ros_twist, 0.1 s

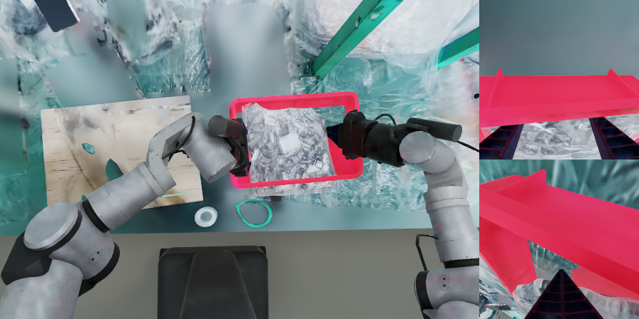R 450 -313 32, 35 39 -85, -89 -14 -43, 0. L 397 -96 33, 9 -36 -93, 99 10 6, 77. Camera 303 3 849, 8 -10 -99, 0 -100 10

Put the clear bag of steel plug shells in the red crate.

right_twist: {linear: {x: 0.000, y: 0.002, z: -0.017}, angular: {x: 0.00, y: 0.00, z: 0.00}}
right_gripper: {position: 0.000}
left_twist: {linear: {x: -0.001, y: 0.001, z: -0.019}, angular: {x: 0.00, y: 0.00, z: 0.00}}
left_gripper: {position: 0.076}
